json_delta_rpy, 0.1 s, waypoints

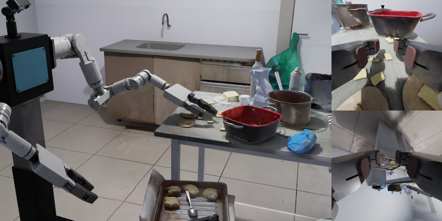R 554 -258 -64, 44 51 -74, -70 71 8, 58. L 824 493 43, 92 -8 -38, -9 -100 -3, 55. Base. Head 20 57. Camera 1305 -1279 734, -37 86 -34, 92 39 0

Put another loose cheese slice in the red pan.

{"right": {"position": {"x": 0.6, "y": 0.6, "z": 0.6}, "rotation": {"roll": -0.1, "pitch": -0.1, "yaw": 0.4}}, "left": {"position": {"x": 0.4, "y": -1.1, "z": -1.0}, "rotation": {"roll": 0.2, "pitch": 0.3, "yaw": -0.1}, "grip": 0.57}, "head": {"pan": -0.1, "tilt": -0.1}}
